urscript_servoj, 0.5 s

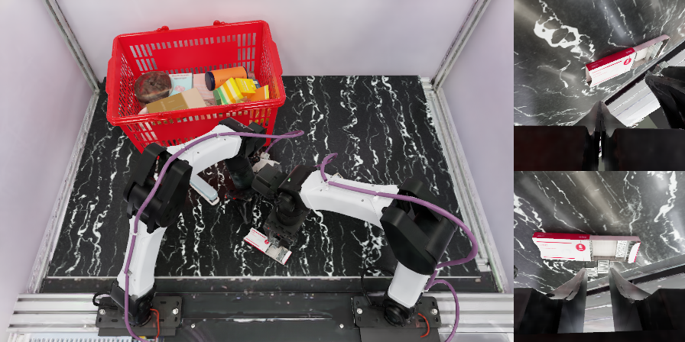R joints 53 101 68 -52 -1 86, 169 -24 54, 4 7 -100, -56 -83 -7, 24. L joints -36 125 94 -71 28 2, 225 47 57, -41 -29 -87, -47 -75 47, 0. Camera -170 13 957, 51 1 -86, 0 -100 -1
servoj([0.9175, 1.7655, 1.1820, -0.9163, -0.0133, 1.5092]) # right
rq_move(188) # right
servoj([-0.6310, 2.1741, 1.6432, -1.2349, 0.4948, 0.0284]) # left
rq_move(255) # left

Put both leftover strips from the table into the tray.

servoj([0.9398, 1.8285, 1.2018, -0.9322, -0.0058, 1.5149]) # right
rq_move(197) # right
rq_move(254) # left
